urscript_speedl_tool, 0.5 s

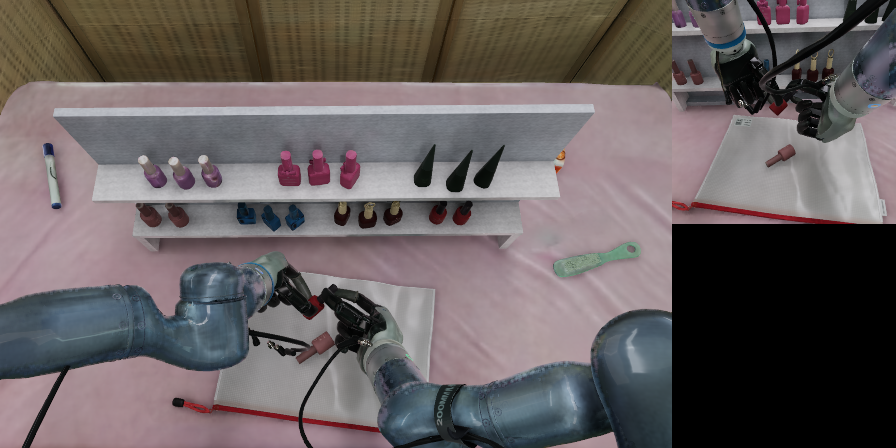R -11 720 169, -52 -6 85, 34 90 27, 25, tips -28 95 114, -47 121 133, -43 80 86, -55 81 70, -70 83 57. L -37 730 152, 78 58 -25, -29 68 68, 25, tips 5 95 115, 22 121 139, 25 80 89, 38 82 73, 54 83 61. Camera 857, 0 93 36, 100 0 0

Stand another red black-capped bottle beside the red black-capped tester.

speedl(in_tool([0.002, 0.001, 0.001, 0.01, 0.00, -0.01]), a=5) # right
rq_move(255) # right
set_thumb([0.006, 0.005, -0.012]) # right
set_index([0.001, -0.016, -0.005]) # right
set_middle([0.000, 0.000, 0.000]) # right
set_ring([0.000, 0.000, 0.000]) # right
set_little([0.000, 0.000, 0.000]) # right
speedl(in_tool([0.000, -0.001, 0.001, 0.00, 0.00, 0.00]), a=5) # left
rq_move(255) # left
set_thumb([0.000, 0.000, 0.000]) # left
set_index([0.000, 0.000, 0.000]) # left
set_middle([0.000, 0.000, 0.000]) # left
set_ring([0.000, 0.000, 0.000]) # left
set_little([0.000, 0.000, 0.000]) # left
